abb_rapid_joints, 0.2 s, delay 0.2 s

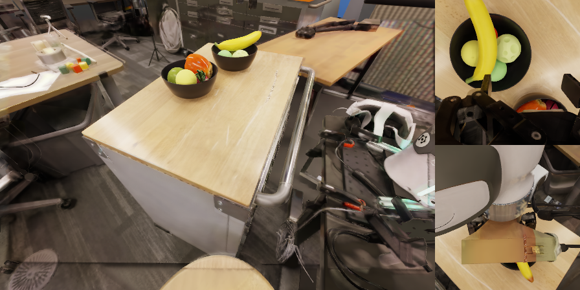R joints 1 9 -20 -102 3 109 -62, 565 -181 192, -3 0 -100, -67 75 2, 87. Camera 370 446 305, 29 -61 -74, -91 -41 -2
MoveAbsJ [1.3,8.8,-20.1,-102.5,2.5,108.7,-61.8], vmax, fine, tool0;
g_MoveTo 87.2;

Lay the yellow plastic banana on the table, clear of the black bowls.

MoveAbsJ [0.5,11.6,-20.1,-99.3,4.2,110.1,-65.5], vmax, fine, tool0;
